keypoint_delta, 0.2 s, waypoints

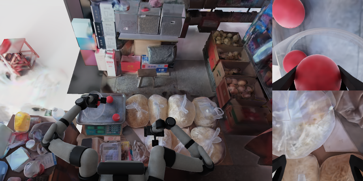R 144 1170 428, 2 100 2, -100 2 0, 89. L -289 1139 669, 17 94 28, -6 29 -95, 52. Camera 1345, 1 82 57, 100 -2 0

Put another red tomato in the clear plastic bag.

L498526509508496511507496501
